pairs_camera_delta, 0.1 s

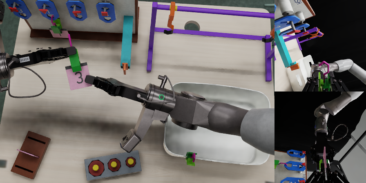R -112 -29 784, -94 -29 -19, 14 17 -97, 2. L -150 -88 769, 97 -21 9, 9 2 -100, 24. Camera 975, 0 -28 -96

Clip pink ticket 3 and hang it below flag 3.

R: position x=+0 y=+0 z=+0 grip=-2 | L: position x=+0 y=+0 z=+0 rotation rx=+0.0 ry=+0.0 rz=-0.1 grip=-8
